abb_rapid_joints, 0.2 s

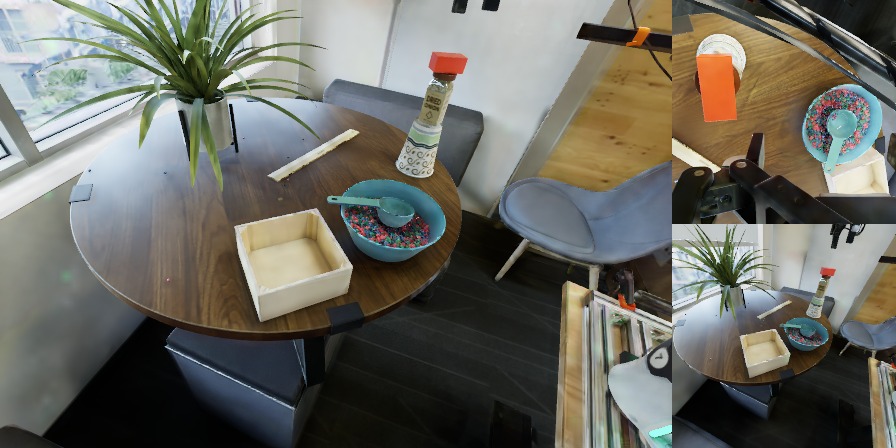R joints -22 10 10 -69 7 71 -50, 541 -89 324, -13 16 -98, -62 76 21, 88. Camera 424 514 401, 32 -66 -67, -85 -52 10
MoveAbsJ [-21.6,10.0,9.8,-69.4,6.5,71.4,-49.9], vmax, fine, tool0;
g_MoveTo 87.7;

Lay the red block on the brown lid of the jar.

Stop;
